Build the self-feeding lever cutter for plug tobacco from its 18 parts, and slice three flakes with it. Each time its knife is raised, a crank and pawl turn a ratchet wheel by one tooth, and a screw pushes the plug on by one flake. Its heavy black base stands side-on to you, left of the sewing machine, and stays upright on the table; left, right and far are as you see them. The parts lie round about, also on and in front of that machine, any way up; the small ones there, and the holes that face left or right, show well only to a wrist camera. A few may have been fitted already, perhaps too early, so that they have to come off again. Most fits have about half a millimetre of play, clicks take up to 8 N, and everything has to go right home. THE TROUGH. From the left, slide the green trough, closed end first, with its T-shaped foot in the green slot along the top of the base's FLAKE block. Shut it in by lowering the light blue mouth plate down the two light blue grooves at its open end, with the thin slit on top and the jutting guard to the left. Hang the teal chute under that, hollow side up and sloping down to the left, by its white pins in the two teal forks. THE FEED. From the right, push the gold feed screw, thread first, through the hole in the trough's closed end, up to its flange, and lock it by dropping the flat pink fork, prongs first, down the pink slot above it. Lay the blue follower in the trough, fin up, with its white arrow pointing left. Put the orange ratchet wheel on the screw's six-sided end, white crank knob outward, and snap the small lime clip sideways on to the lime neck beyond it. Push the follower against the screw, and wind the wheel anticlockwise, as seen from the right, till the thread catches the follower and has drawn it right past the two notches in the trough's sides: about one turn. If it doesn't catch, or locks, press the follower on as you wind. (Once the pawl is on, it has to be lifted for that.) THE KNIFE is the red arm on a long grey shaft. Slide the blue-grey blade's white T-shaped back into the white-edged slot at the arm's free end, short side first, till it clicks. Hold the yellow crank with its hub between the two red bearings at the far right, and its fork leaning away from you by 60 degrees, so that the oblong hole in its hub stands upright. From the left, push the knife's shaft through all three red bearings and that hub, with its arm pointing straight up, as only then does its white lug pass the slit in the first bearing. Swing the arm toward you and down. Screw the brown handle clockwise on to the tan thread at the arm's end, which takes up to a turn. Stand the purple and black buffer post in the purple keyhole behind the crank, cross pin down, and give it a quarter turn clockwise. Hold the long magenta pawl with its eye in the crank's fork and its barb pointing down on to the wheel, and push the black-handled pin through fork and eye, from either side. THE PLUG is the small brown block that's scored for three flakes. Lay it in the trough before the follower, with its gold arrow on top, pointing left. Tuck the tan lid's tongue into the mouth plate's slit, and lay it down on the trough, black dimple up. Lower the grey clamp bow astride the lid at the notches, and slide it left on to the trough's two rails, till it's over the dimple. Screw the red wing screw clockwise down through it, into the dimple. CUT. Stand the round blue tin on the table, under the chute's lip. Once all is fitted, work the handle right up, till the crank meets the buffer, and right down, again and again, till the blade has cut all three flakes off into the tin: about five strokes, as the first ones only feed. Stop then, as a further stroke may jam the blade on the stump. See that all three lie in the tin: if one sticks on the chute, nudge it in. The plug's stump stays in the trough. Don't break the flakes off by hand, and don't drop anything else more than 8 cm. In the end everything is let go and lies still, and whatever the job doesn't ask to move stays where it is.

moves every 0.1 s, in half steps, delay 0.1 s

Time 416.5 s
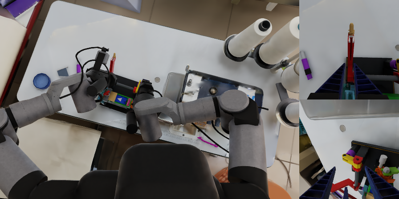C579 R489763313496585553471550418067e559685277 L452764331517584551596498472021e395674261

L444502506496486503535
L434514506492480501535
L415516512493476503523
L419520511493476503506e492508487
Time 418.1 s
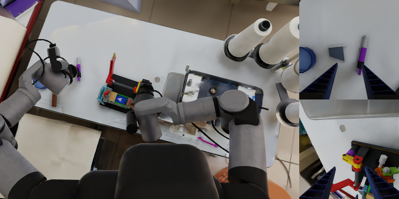C579 R489763313496585553471550418067e559685277 L406779335491592537596498528056e394677259

L465508498498488502500
L471506499498490500500
L475504498498492500500
L478504500498494502500
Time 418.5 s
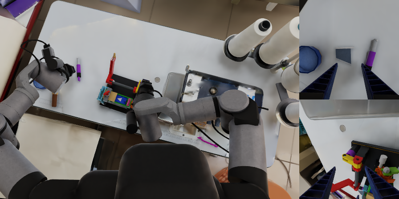C579 R489763313496585553471550418067e559685277 L402780335488593536594499534056e395677259

L482504499
L482502499498496502500
L482502499
L482502499498494500500e501510496
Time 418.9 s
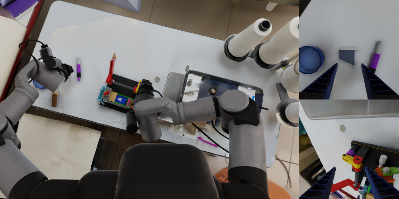C579 R489763313496585553471550418067e559685277 L400781335487593535593499536056e395678259

L484500499
L487500496
L489500496
L489500498
